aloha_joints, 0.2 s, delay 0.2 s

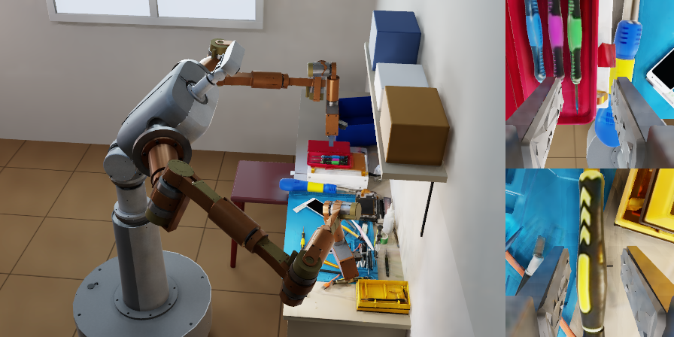R joints 22 41 17 -104 60 82 54, 762 -271 40, 28 8 -96, 29 -96 0, 23. L joints -38 57 -27 -105 -85 113 -86, 701 246 202, 5 0 -100, -1 -100 0, 22. Base. Camera 606 -1596 1325, -9 82 -56, 99 10 0
[-0.666, 0.993, -0.472, -1.837, -1.486, 1.978, -1.500, 0.26, 0.383, 0.709, 0.297, -1.819, 1.041, 1.425, 0.943, 0.27, 0.000, 0.000, 0.000]

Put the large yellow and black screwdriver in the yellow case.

[-0.666, 0.993, -0.472, -1.837, -1.486, 1.978, -1.500, 0.24, 0.379, 0.710, 0.296, -1.819, 1.037, 1.423, 0.943, 0.26, 0.000, 0.000, 0.000]
